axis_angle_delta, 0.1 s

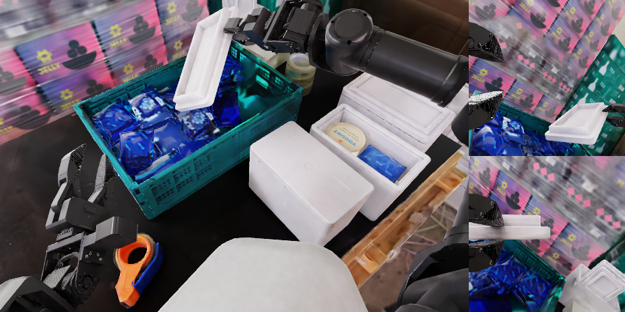R 685 -438 382, 89 3 -45, -34 -63 -70, 19. L 570 -6 331, 83 -55 8, -24 -48 -85, 42. Camera 105 -3 804, 48 -37 -79, -61 -79 0

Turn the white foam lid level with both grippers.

right position: 0.2 7.0 1.8; rotation: -0.03 0.01 1.00 3.0; gripper: 1.1
left position: -1.9 -2.3 -0.5; rotation: -0.60 0.52 0.60 9.9; gripper: 4.3
